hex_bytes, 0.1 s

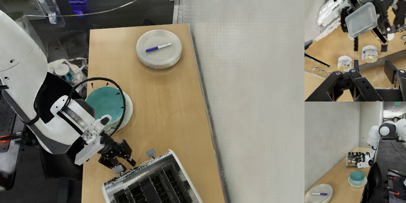R -93 877 172, 68 52 -52, -71 63 -31, 49. Camera 926, 0 89 45, 100 0 0

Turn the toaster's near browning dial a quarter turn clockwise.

7E77F97D279880E76A727
